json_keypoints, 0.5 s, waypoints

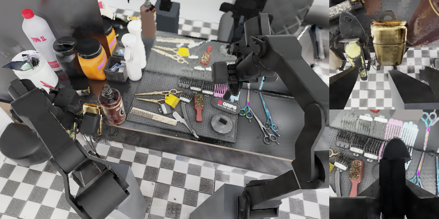R 361 -141 177, 41 9 -91, 22 -98 0, 16. L 154 335 107, 44 -3 -90, -4 -100 1, 86. Camera -119 13 709, 52 8 -85, 18 -98 1
{"right": {"points": [312.1, -151.6, 285.9, 357.5, -123.5, 177.0, 365.4, -158.2, 177.1]}, "left": {"points": [100.8, 338.0, 214.8, 151.4, 282.0, 107.5, 155.7, 387.9, 106.6]}}

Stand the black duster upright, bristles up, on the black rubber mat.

{"right": {"points": [357.7, 45.0, 286.4, 400.7, 78.4, 178.4, 411.6, 51.2, 178.3]}, "left": {"points": [101.0, 338.1, 214.8, 151.5, 282.0, 107.5, 155.7, 387.9, 106.5]}}
